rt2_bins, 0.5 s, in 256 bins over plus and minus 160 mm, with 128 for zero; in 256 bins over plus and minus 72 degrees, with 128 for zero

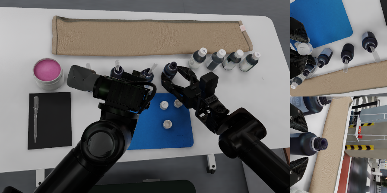R 569 -66 46, 84 39 -37, 42 -91 0, 55. L 432 83 190, 41 -29 -87, 83 -28 48, 26. Camera 147 209 855, 36 -20 -91, -8 -98 18

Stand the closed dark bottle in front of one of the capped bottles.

0 126 128 136 127 127 128 174 128 116 127 126 129 131 211
